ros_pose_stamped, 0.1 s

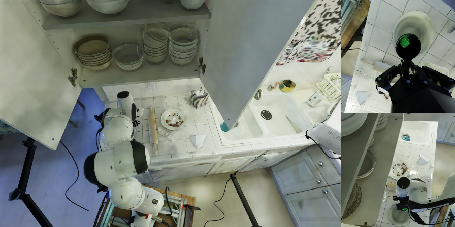R 470 200 142, 0 0 -100, 72 69 0, 21. Camera -55 -175 1165, 55 11 -83, 20 -98 0
pose: {position: {x: 0.4701, y: 0.2004, z: 0.1422}, orientation: {x: 0.391, y: 0.920, z: 0.000, w: 0.002}}
gripper: {position: 0.0214}

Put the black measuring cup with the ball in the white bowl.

pose: {position: {x: 0.4614, y: 0.2499, z: 0.1409}, orientation: {x: 0.407, y: 0.914, z: 0.001, w: 0.002}}
gripper: {position: 0.0004}
